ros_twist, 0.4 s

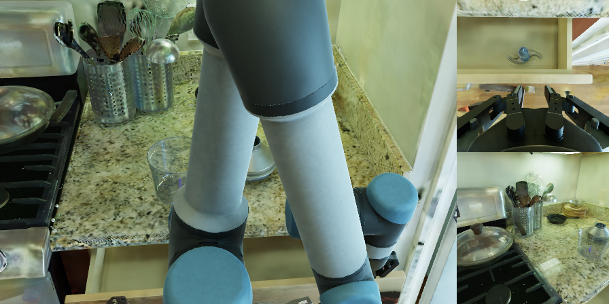R 195 -280 -21, 23 1 -97, 5 -100 0, 42. Camera -421 -6 763, 80 -4 -60, -5 -100 0

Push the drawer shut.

twist: {linear: {x: 0.017, y: -0.004, z: -0.042}, angular: {x: 0.02, y: -0.17, z: 0.01}}
gripper: {position: 0.042}
